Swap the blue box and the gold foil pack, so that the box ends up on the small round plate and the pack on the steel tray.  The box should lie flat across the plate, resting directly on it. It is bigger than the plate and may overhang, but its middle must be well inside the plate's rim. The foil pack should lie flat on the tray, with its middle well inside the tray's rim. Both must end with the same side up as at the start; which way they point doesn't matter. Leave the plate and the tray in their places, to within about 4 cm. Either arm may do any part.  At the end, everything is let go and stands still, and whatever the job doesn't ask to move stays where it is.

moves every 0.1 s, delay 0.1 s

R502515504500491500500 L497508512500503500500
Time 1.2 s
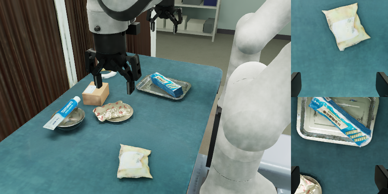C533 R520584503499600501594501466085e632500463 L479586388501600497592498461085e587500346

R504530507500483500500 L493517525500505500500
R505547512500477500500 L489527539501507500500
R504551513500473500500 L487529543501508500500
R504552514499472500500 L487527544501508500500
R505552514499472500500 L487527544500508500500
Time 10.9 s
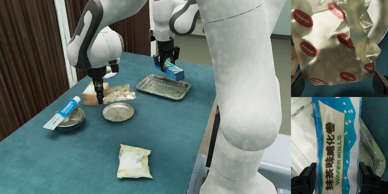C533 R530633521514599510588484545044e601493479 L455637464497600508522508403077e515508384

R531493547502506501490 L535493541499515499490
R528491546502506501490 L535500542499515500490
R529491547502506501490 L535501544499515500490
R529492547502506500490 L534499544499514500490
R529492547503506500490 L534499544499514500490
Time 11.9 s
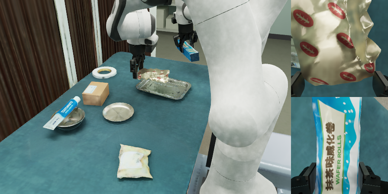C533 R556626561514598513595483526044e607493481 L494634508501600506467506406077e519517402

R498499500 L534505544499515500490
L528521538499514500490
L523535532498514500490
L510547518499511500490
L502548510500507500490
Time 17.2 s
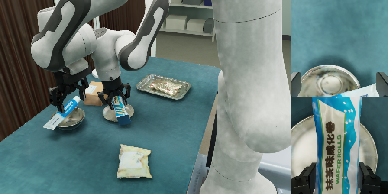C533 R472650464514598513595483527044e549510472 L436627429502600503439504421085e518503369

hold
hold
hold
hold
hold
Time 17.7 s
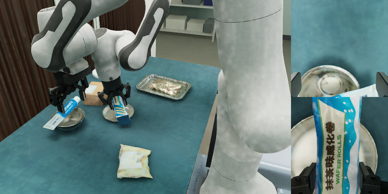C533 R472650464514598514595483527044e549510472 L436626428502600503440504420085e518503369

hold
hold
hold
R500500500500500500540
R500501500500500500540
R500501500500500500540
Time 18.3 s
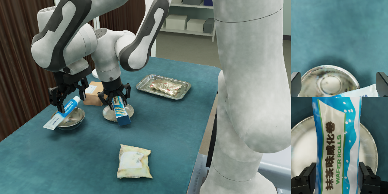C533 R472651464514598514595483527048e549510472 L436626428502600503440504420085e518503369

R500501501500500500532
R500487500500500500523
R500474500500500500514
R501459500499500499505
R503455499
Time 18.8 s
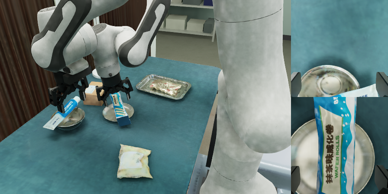C533 R471644464513598514595483527085e552508472 L436626428502600503440504420085e518503369

R502462500
R502469499
R502485498
R501496499
R501502499
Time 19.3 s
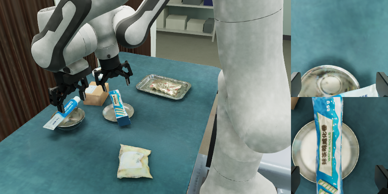C533 R471629464514598513595483527085e561502473 L436626428502600503440504420085e518503369

hold
hold
hold
hold
hold
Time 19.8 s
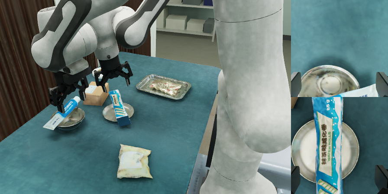C533 R471629464514598513595483527085e561502473 L436626428502600503440504420085e518503369

hold
hold
hold
hold
hold
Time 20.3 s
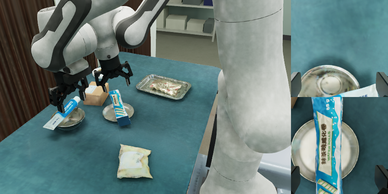C533 R472629464515598513595483527085e561502473 L436626428502600503440504420085e518503369

hold
hold
hold
hold
hold
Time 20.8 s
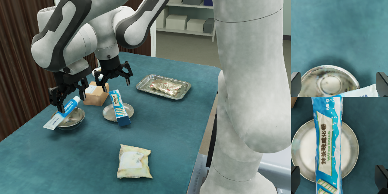C533 R472629464515598513595482527085e561502473 L436626428502600503440504420085e518503369

hold
hold
hold
hold
hold
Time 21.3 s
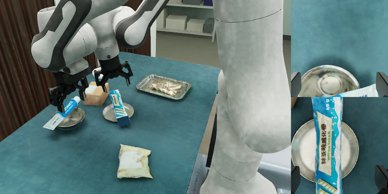C533 R472629464515598513595482527085e561502473 L436626428502600503440504420085e518503369

done
